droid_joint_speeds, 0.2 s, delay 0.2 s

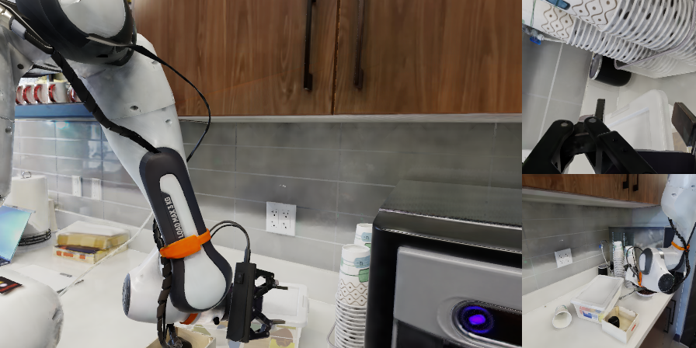R joints 17 6 -19 -155 -151 125 62, 528 -99 175, 85 -44 -29, -40 -17 -90, 65. Camera -70 -408 545, 84 53 -11, 53 -85 3

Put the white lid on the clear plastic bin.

[0.01, 0.02, -0.01, -0.01, -0.06, -0.05, 0.07, 0.00]
